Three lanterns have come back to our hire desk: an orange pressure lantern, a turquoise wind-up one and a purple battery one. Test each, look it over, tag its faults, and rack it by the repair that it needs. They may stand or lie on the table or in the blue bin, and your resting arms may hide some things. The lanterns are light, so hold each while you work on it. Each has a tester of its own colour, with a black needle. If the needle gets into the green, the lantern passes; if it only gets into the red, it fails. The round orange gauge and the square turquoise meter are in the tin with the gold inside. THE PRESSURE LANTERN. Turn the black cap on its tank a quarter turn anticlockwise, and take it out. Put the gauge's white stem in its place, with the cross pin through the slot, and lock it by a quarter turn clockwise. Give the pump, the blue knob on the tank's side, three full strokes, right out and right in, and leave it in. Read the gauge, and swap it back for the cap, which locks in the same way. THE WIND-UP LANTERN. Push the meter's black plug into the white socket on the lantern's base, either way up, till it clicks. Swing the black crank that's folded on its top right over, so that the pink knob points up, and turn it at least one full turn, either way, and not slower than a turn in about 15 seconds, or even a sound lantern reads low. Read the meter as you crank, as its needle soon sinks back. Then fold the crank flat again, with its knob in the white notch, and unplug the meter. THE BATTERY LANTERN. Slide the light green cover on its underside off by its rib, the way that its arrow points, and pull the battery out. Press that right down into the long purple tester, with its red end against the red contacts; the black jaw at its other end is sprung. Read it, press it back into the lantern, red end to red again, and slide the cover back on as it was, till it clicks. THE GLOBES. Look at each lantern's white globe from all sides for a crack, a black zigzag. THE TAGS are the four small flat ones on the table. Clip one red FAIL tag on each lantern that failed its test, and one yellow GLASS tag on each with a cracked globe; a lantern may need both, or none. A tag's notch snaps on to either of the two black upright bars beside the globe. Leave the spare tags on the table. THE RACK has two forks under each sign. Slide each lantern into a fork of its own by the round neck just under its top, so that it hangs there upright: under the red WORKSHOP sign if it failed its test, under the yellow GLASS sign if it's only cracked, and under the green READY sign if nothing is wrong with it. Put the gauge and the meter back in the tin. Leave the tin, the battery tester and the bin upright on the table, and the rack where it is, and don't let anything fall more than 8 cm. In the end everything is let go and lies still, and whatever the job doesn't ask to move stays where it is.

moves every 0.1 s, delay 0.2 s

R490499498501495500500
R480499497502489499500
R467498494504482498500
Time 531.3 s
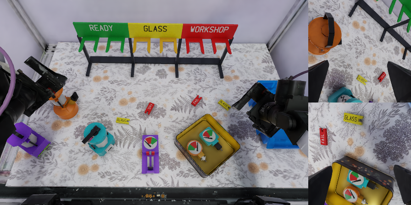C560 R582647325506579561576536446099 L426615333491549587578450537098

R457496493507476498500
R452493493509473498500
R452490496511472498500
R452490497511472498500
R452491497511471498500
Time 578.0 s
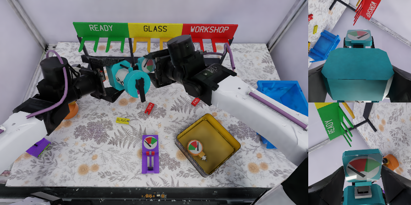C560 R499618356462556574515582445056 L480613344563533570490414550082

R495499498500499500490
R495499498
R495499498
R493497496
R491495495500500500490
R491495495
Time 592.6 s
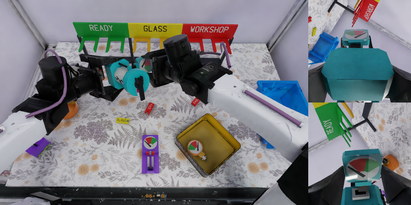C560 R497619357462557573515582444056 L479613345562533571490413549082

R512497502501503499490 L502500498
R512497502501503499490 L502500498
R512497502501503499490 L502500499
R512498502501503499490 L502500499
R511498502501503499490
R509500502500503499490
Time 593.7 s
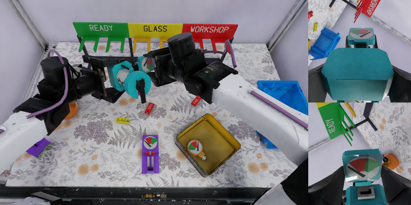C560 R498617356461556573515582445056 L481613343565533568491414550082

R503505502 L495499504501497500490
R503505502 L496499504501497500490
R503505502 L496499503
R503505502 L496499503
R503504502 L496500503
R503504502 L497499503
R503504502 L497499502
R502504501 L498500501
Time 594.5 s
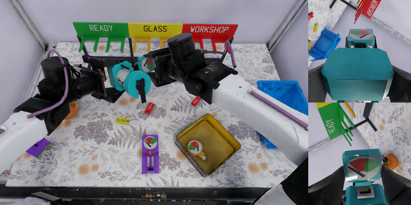C560 R499617356462556573515582445056 L481613343564533569491414550082

R501504501
R500504500
R500503500
R503502504 L499502499
R505502506 L500502499
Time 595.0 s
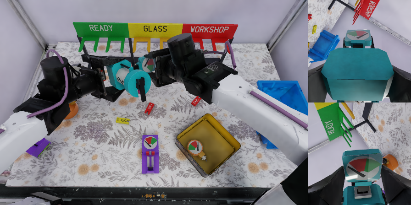C560 R499618356462557573515582444056 L480613344563532570490413549082

R506502508 L500502499
R505501507 L500501498
R503501507
R502500506
R502500506
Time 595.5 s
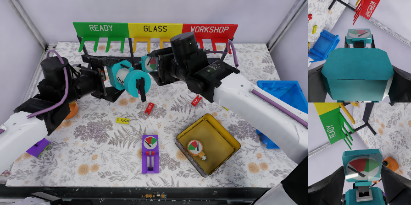C560 R501618358464557574514581444056 L480613344563533570490413549082

R502498506
R500497505
R497497503501497500490
R495496502501497501490
R495496501501497501490
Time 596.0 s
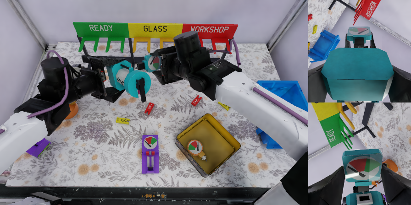C560 R504619359465558574514581443056 L480613344563533570490414549082

R495495501501497501490
R495495501502497501490
R496495501501497501490
R497497501
R498497502
R499498501
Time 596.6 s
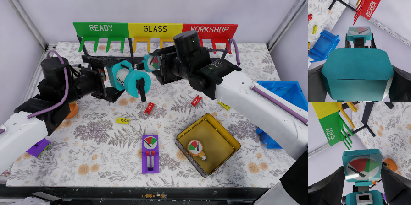C560 R503619359463558573515581444056 L480613344563533570490414549082

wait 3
R498498498501501500490
R495497496
R494496494502501500490
R496496495
R494496493
R492496492
R492496491
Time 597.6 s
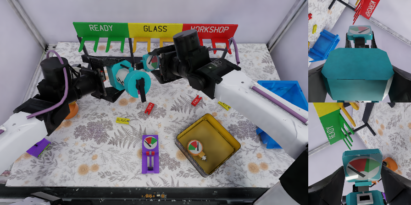C560 R502618359463557573516581444056 L480613344564532570490413549082

R494496491
R496496493
R499496495501503501490
R500496496501503501490
R500496496501503501490
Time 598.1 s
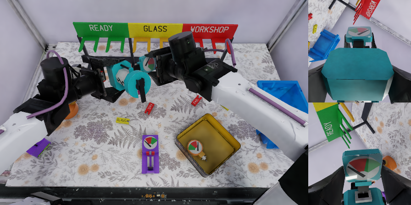C560 R500619358462557573517582445056 L480613344564533570490414549082

R500496496
R500496496
R501497496
R501497496
R501497497
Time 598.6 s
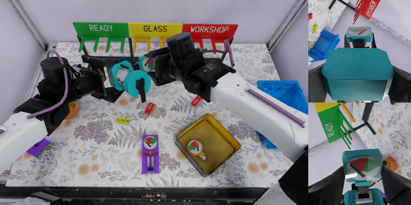C560 R499618358464557574516582445056 L480613344564533570490414549082

R500497498
hold
hold
R500502500
R500502500
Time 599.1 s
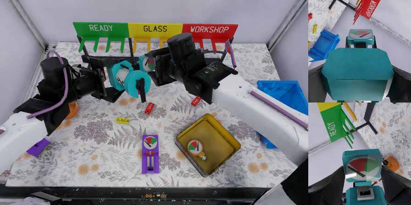C560 R499617357464556575515583446056 L480613344564533570490414549082

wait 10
R503501503
R506502506
R508502508
R506501506
R508501508
R508502509
R508502510
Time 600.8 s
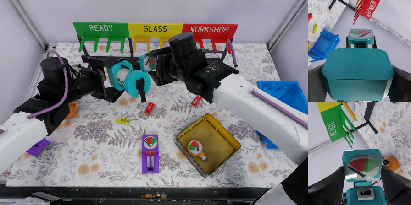C560 R500617357463556574514582445056 L480613344564533570490414549082

R509502510
R506501509
R504501507
R501501505
R501502505
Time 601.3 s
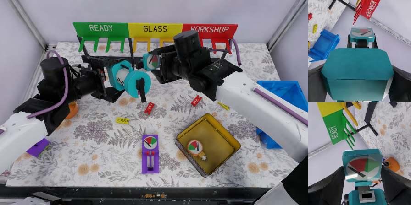C560 R503617359464556574514582445056 L480613344564533570490414549082

R501501505
R501501505
R501501505
R501501505
R500502504
R500502502
